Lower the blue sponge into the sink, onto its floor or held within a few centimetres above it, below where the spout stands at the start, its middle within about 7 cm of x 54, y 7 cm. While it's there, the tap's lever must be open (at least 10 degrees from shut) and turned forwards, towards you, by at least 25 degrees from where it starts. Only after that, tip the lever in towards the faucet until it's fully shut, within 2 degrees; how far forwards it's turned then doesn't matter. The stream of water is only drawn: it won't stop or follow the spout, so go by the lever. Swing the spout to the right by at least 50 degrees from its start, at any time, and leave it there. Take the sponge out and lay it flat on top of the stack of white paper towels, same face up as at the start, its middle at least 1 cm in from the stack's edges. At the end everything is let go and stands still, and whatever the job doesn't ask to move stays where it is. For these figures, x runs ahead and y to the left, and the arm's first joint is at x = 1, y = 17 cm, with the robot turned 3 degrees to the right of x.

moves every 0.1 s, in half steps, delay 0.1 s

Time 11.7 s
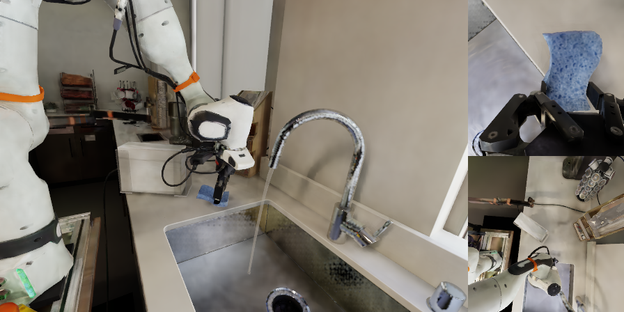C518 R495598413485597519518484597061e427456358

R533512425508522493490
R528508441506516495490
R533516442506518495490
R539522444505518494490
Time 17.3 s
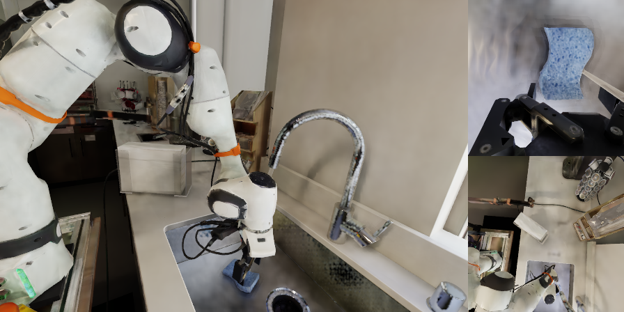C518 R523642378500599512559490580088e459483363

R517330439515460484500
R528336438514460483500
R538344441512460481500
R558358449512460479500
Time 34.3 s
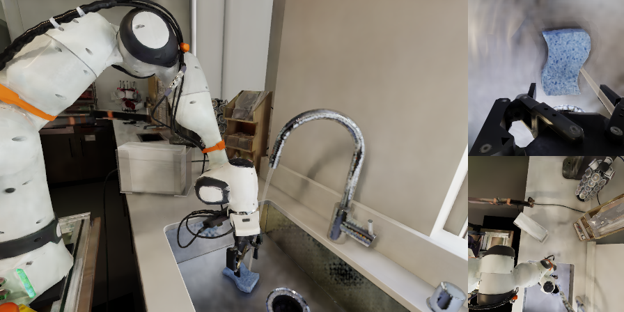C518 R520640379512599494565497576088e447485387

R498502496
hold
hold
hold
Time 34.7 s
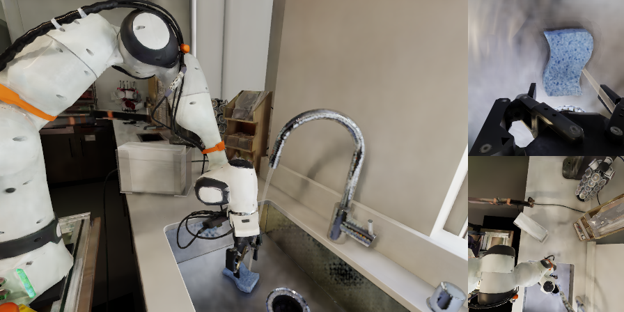C518 R520640379512599494565497576088e447486388

hold
R500516500
R498528499
R498540499500502500500
R500544500
R504540501
R508534499
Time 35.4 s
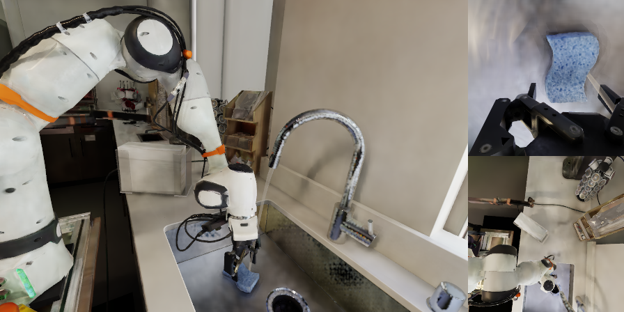C518 R519644379510599493566499575088e449488389

R510528497501502496500
R510526497
R508524499
R507522501
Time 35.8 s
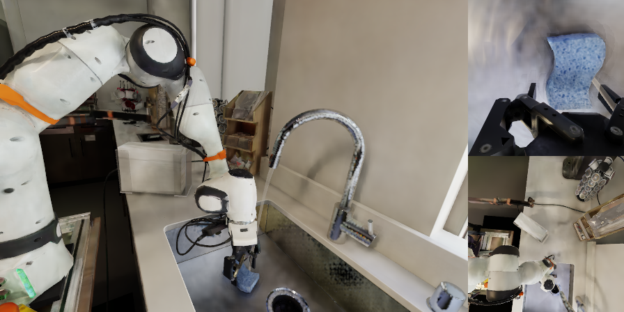C518 R519648378510599493567499574088e450491389

R509516502
R509512502
R510506500
R507504501
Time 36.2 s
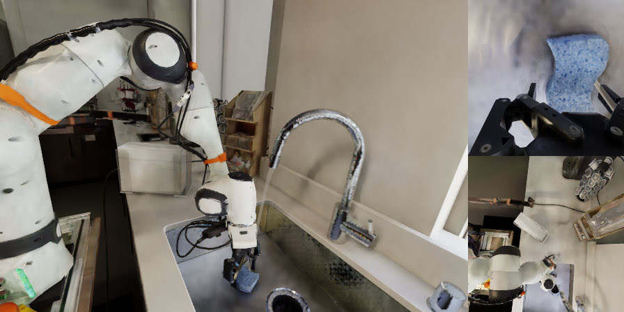C518 R519650378510599492567499574088e451493389

R507504501
R506504499
R506504499
R504502498
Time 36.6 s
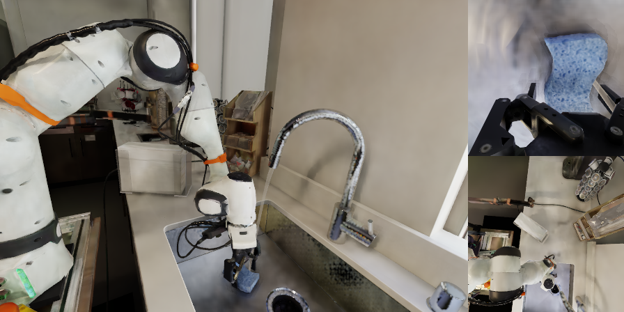C518 R519650379511599493568498574088e452493389

hold
hold
hold
hold
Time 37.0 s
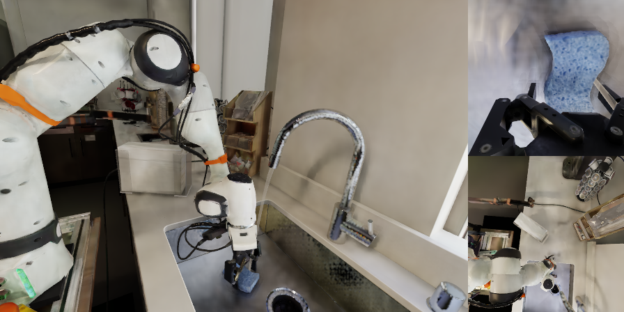C518 R520651378512599493567497574088e453493388

hold
hold
hold
R498500499500500500460
R498500499500500500460
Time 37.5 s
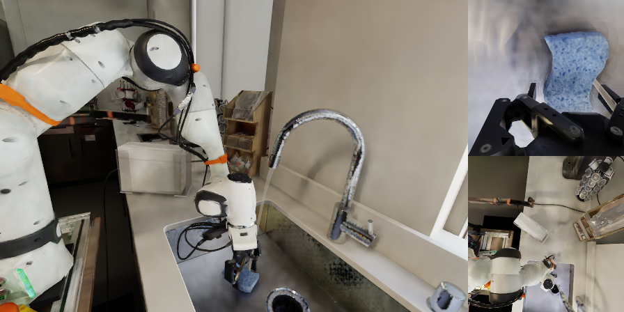C518 R520651378512599493567497574086e453493388

R498500499500500500460
R498500499500502500460
R498500499500502500460
R498500499500500500460
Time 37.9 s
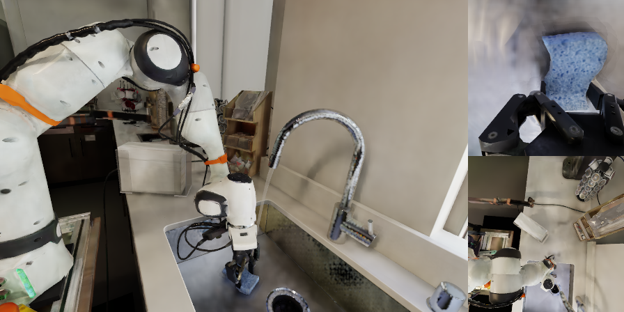C518 R520651378512599493567497574062e453493388

R497500500500500500460
R497500500500500500460
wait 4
R493468502504490501490
R488436506510482503490
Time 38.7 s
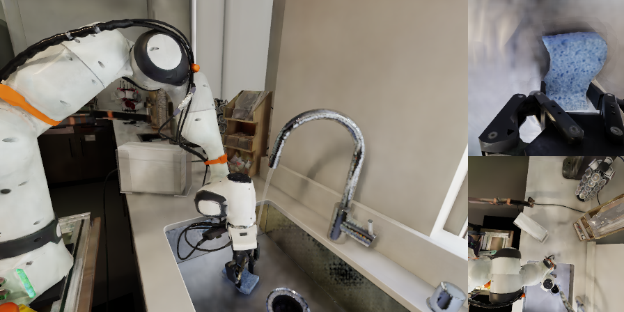C518 R520651378512599493567497575062e453492387

R475394516516474505490
R465356526522468507490
R447334535523466510490
R445368531517474511490
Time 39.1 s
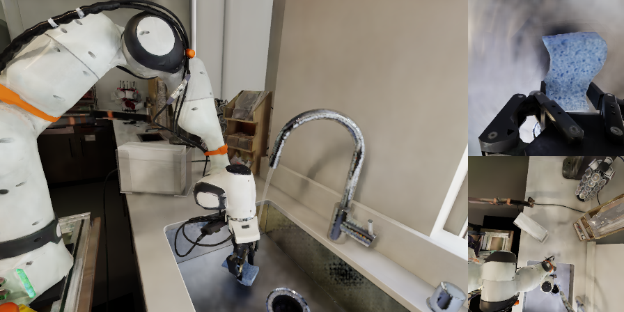C518 R520641380513599499558493581062e450484382

R433370534516476512490
R421374533513476513490
R413366536513474513490
R406356543511474511490
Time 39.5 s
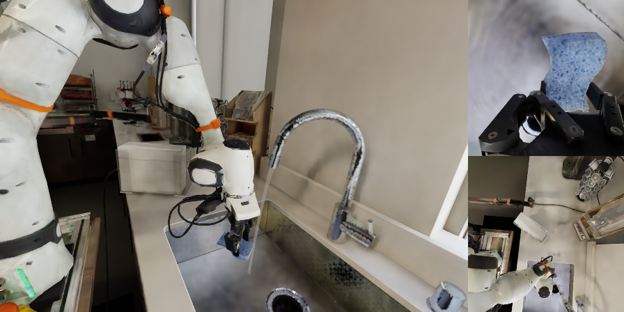C518 R514623386510599508547488587062e441469374

R420388531508482509490
R416386533507484511490
R412386535506484512490
R405376540504484511490
